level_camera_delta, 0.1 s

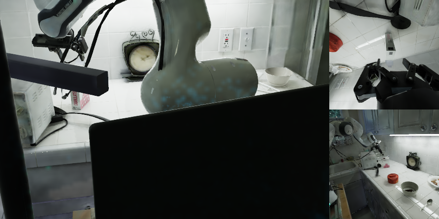R -346 439 1382, 11 88 45, -98 1 21, 77. Camera 648, 0 43 90, 100 0 0

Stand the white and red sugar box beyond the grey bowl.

R499535520501498501501
